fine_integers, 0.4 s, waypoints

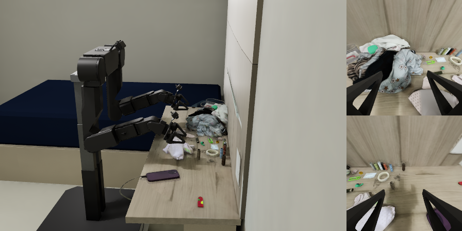R 452 -219 140, 91 -1 -42, -1 -100 0, 81. L 438 237 157, 93 0 -38, 1 -100 0, 99. Camera 561 -1765 824, -10 93 -34, 99 10 0
45163,-21872,13998,26393,-131,16845,8089,43803,23717,15673,-26039,-103,-17555,9945

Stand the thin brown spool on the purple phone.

47947,-16593,7420,27908,77,14404,4659,43833,23937,15550,-26041,-103,-17552,9945
